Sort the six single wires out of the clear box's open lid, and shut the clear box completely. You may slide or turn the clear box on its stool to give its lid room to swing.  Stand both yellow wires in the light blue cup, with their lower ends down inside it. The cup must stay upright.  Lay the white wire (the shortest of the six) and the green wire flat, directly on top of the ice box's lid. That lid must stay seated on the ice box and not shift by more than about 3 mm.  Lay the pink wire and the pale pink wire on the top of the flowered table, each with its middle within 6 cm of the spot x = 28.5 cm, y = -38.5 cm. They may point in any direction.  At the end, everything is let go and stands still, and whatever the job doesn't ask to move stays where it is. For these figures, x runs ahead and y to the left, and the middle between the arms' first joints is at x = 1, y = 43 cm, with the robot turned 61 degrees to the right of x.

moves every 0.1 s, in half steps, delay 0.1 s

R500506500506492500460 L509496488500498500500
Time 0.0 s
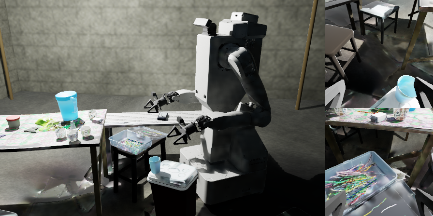C520 R469688742412537470467500594089e621677789 L512689622413537467465499594089e658678684

R496504499512486502460 L515490478500496500500
R497512501521476501460 L523484466500494500500
R497516501525470501464 L526480463500494500500
R497516503526468503480 L530480458500492500500
R495516502526468503493 L530480458502492501500
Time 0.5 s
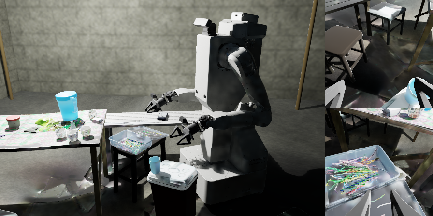C520 R469692742419542460451488587022e615676803 L516685613415537462460501591089e658677683

R496516499526468503500 L530480460502494501500e514494484
R496514499526468503500 L532480460500492500500e516494485
R496514501526468503500 L532482460501494498500
R491512501526468503500 L531480456500492500500
R489512500528468504500 L528478457500492500500
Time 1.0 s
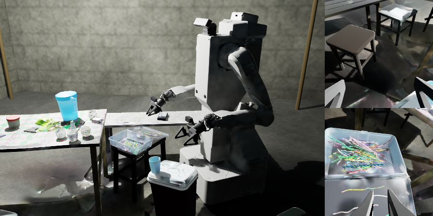C520 R471699742432553449429472565018e602670824 L524681602418537456452500588089e661677681

R490512498526468503500 L530480460500494500500
R491512501526468503500 L530480460500494500500
R490512503526468505500 L530480458500492500500
R489510500526468505500 L527480461500494500500
R489510500526468505500 L528478459500494500500
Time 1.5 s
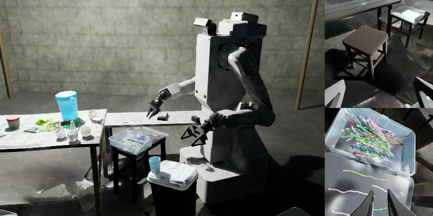C520 R472705743448566446415461535018e585662840 L532676590422537449445500584089e661677680

R487508500524468505500 L528480459502494501500
R487508502524468505500 L526478458500492500500
R487510502526468505500 L513486477
R487510500526466505500 L499490496e508498484
R483508500524468505500 L494496504e510496484
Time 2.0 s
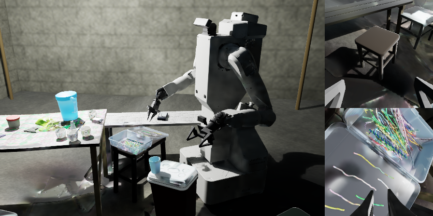C520 R474711743463578449409458501018e568654849 L539672581426537445440500580089e661677678

R480504501524468505500 L497496503
R481504499524468505500
R484506498523468506500
R482508498523468506500
R482510496524468505500
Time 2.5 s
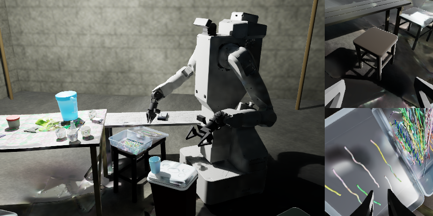C520 R474717744477588459414461466018e553649850 L538672581425537445441499581089e662676677

R481512495524468505500
R477512492521468506500
R477514492521470506500 Le509496486
R478514490518474504500 Le511496487
R482508485512480502500
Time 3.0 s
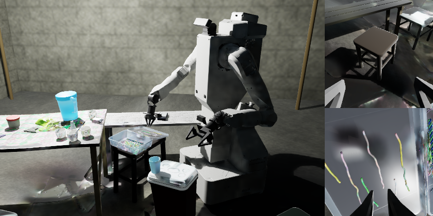C520 R473724745486595474428472437018e543649846 L538672582425538445441500581089e662676676

R484504486509484503500
R487504489509486503500
R489506490508488503500
R489506490506488502500
R489506490508488503500
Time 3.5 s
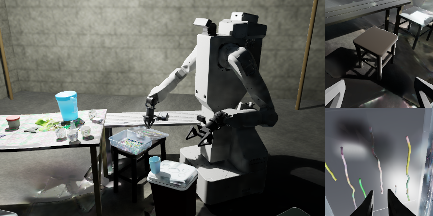C520 R472728744488598481436478426018e538651842 L538672581425537445441500581089e663676675

R489504490506490502500
R490496488501494503500 Le508496490
R490492492 Le508496490
R493492495
R494494493
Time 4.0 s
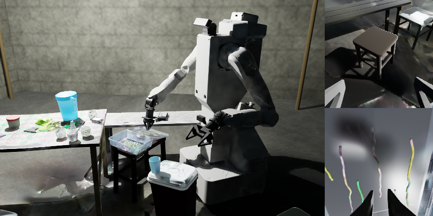C520 R472729743489598484439481423018e537652840 L538672582425537446441500581089e664675674

R494494493
R493494495
R496496499
hold
hold
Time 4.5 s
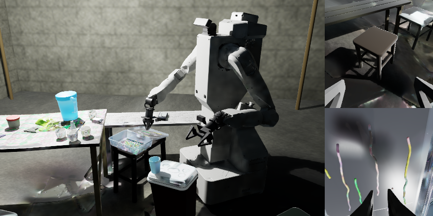C520 R471729743488598484440480422018e537652840 L538672582425537446441500581089e664675674

hold
R501506503
R501510504
R502510505
R501512504500498500500
R500514500
R500516500
R501516498
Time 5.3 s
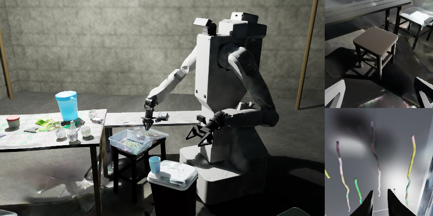C520 R470731744488598484441480422018e537652840 L538672582425537445441500581089e664675674

R502514494
R501516496
R501516496
R499516497
R499516496
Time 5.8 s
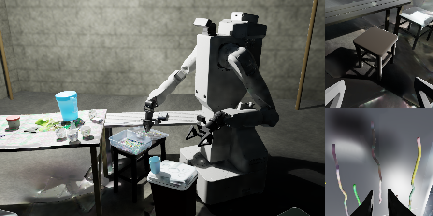C520 R470734743488598484441480422018e537654838 L538672582425537445441500581089e664675674

R501516496
R501514496
R499514496
R499514496
R499514496
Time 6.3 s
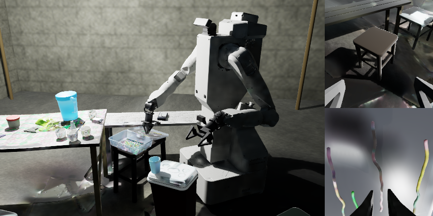C520 R470737743488598484441481422018e537655837 L538672582425537445441500581089e664675674

R500500500
R500500500500500500500
R500500500
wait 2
R500502500500500500487
R500502500500500500487
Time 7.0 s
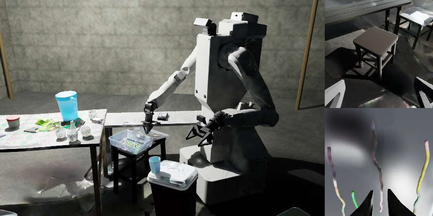C520 R470737743489598485441481421018e537655837 L538672582425537445441500581089e664675674

R497500497497500501495
R496498494
R496498494
R498498495
R498498495
R498498495
R498498495
R498498495
R499484497
R500470500
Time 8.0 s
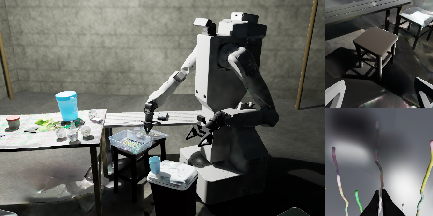C520 R471738744490598486441483421005e537655837 L538672582425537445441500581089e664675674

R505462504
R507460509
R506478513503502499507
R505494510
R508502507
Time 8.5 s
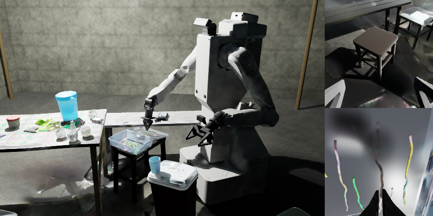C520 R470730743487598483442479421005e536652840 L538672582425537445441500581089e664675674

R509504505
R509504505
R505502504
hold
hold
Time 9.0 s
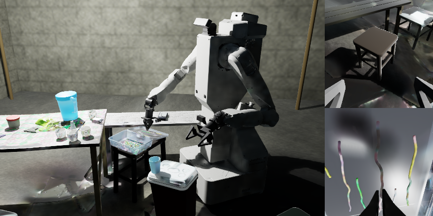C520 R471730744488598484442480421005e537652840 L538672582425537445441500581089e664675674

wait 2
R494474498
R489448494499502502500
R458422476496508505500
R434414465495514509500
R415408452493518512500
